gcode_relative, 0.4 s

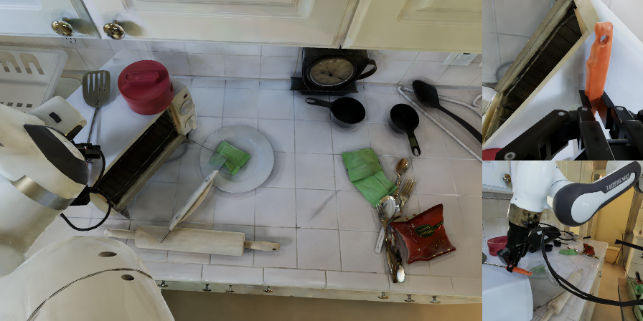R 591 337 228, 31 1 -95, 2 100 1, 14. Camera 261 16 887, 41 -3 -91, -8 -100 -1

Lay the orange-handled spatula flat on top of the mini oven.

G91 G1 X-0.2 Y-0.4 Z-0.2 A0.0 B0.1 C0.1 S4.6
